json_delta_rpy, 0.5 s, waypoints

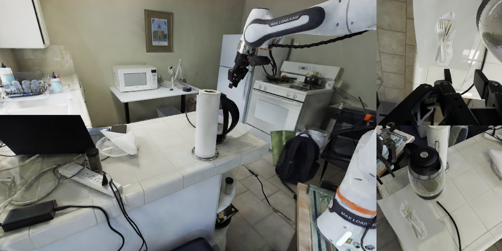R 545 -268 262, 24 -10 -97, 34 94 -1, 36. Camera 275 674 468, 45 -79 -42, -86 -50 3

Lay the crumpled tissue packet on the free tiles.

{"arm": {"position": {"x": 44.2, "y": -50.2, "z": -40.0}, "rotation": {"roll": 4.9, "pitch": 10.3, "yaw": 1.8}, "grip": 0.53}}
